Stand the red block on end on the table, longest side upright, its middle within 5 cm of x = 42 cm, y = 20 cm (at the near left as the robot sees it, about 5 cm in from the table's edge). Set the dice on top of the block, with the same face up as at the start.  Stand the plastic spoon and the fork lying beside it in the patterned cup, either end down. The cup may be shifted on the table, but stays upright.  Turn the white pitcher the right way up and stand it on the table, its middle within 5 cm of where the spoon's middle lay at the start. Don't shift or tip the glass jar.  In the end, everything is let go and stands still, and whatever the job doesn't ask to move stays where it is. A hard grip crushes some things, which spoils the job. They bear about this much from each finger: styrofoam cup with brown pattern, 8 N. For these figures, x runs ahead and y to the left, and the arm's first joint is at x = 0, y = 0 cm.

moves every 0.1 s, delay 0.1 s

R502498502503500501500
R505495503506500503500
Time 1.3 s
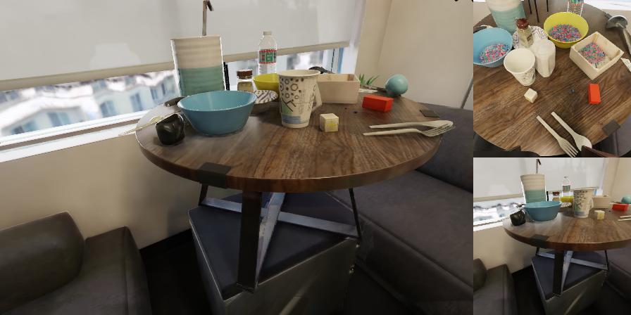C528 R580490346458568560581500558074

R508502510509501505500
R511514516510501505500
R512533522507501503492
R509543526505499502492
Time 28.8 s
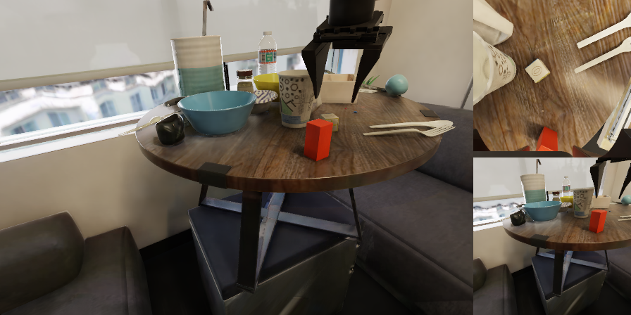C528 R536521339515595525584501446052

R506498523526481491495
R504497525527481493500
R500498527528481494500
R499499526528482495500
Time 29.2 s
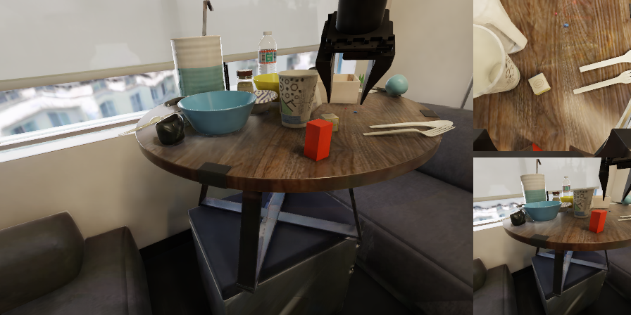C528 R541523341518587546593500463045

R497498527529482496500
R496496527529482498500
R495494527530482499500
R493491528530483501500
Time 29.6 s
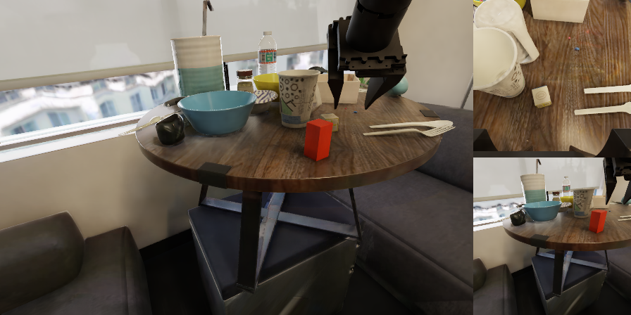C528 R545527344513574566598499482045

R491489527529484502500
R490488525528485503500
R489487523524488504500
R489486520521491504500
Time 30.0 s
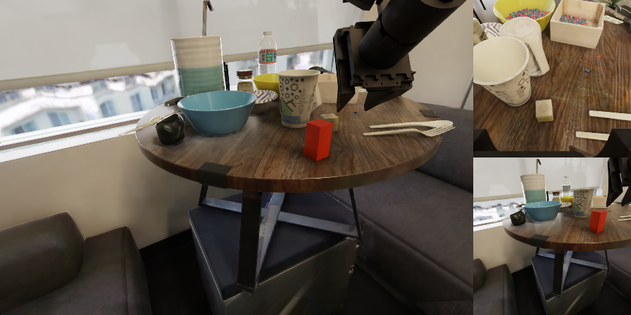C528 R548529348501559581600499499045

R488488516515495503500
R491492512511498502500
R494497508507499500500
R498504505505500499500
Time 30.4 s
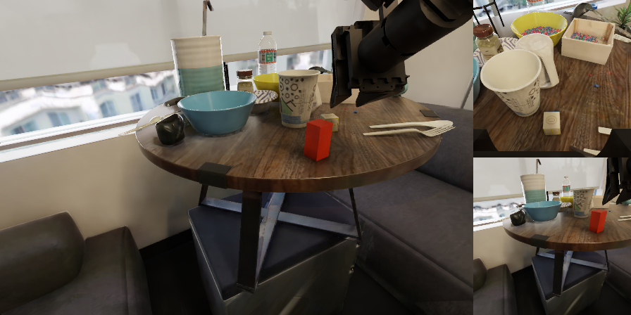C528 R545528351494550587600502506045

R501510503503501497500
R503514502502501496500
R503515502501501495500
R503515502501501495500
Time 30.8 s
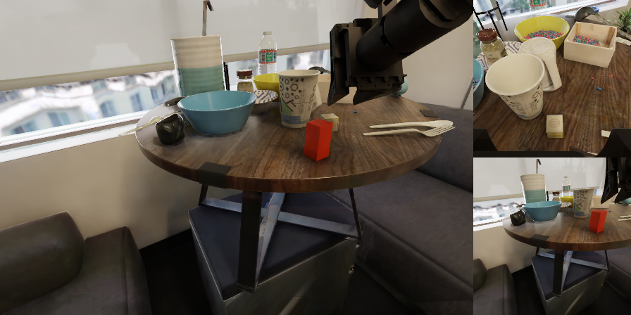C528 R544527352493548587600502507045

R503515502501501495500
R503515502501501495500
R503515502501501495500
R503513502501501496500
R502507501
R501502501
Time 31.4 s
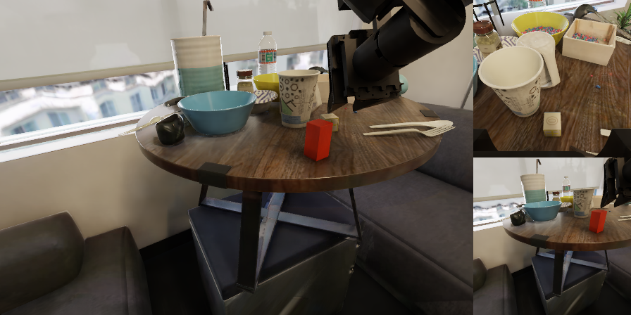C528 R545531352495548587600498506045

hold
hold
hold
hold
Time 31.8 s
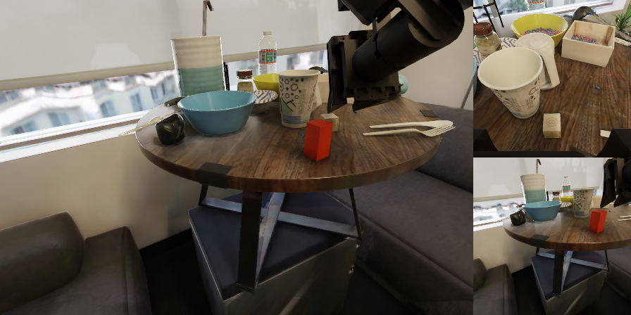C528 R545531353496547588600499506045

hold
R499503504
R498505510
R496510519500500501500
R494512526
R494506524501500504500
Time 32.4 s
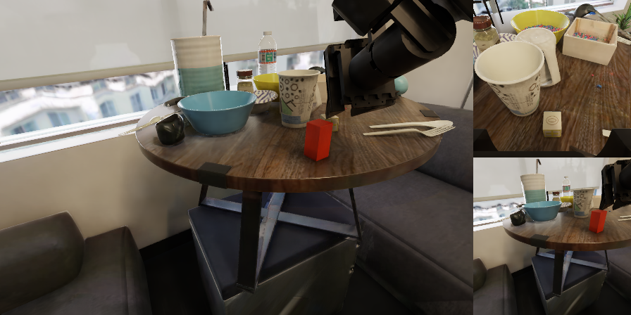C528 R545534354496547588600496506045

R491503526501499505500
R487499524501498506500
R485501524501498506500
R486499520500498506500
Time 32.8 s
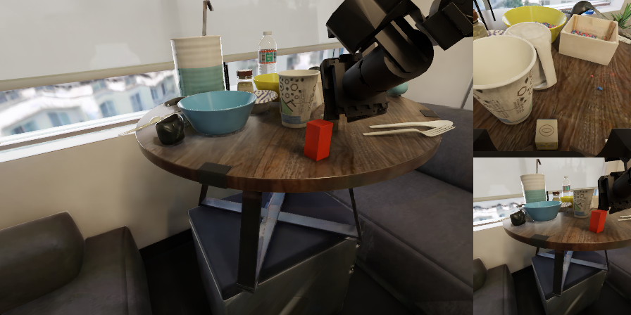C528 R546539359499547588600495504045

R487498517500498506500
R488496515500498505500
R489497515500498505500
R490499515499498504500
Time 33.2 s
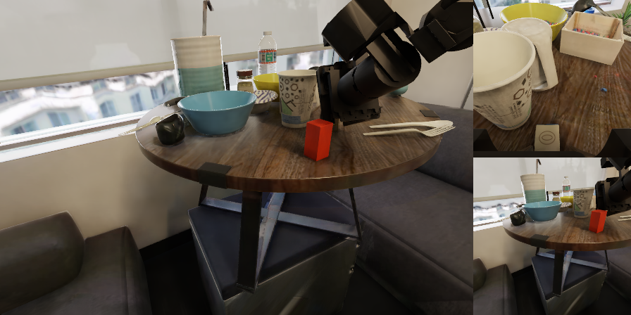C528 R546542362499547588600495505045

R491499515499498504500
R491497514499498505500
R490494512500498505500
R490494510500498505500
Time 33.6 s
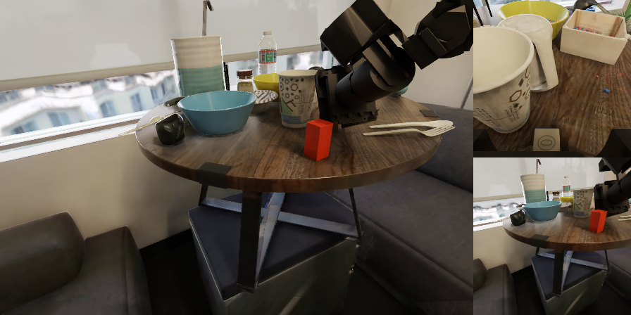C528 R546543364499547588600494505045

R490494509500498504500
R491495508499498504500
R491495508499499504500
R492494507499499504500
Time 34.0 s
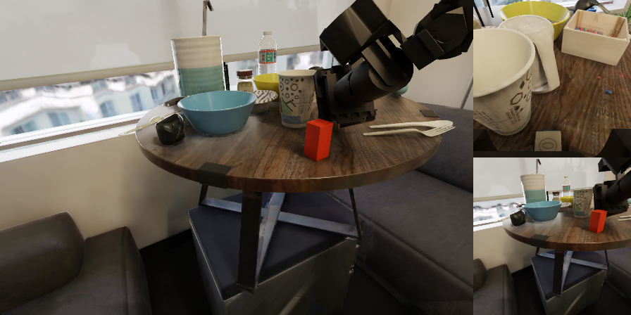C528 R545543365497547588600495505045

R495496505
R498499501
R500499499499500500460
R501497499500500500460
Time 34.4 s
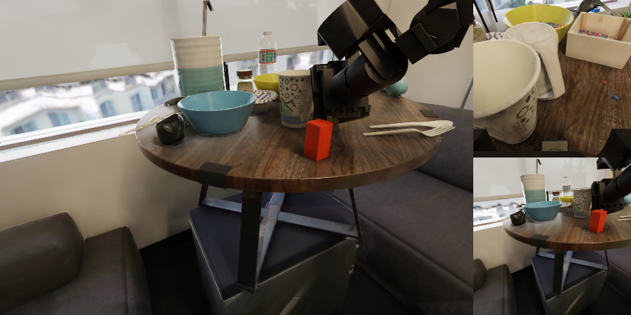C528 R543542366495547588600499506038

R501497499500500500468
R502497499500500499474
R502497499500501499474
R502497499500501499474
R502497499
R502497499
R502497499
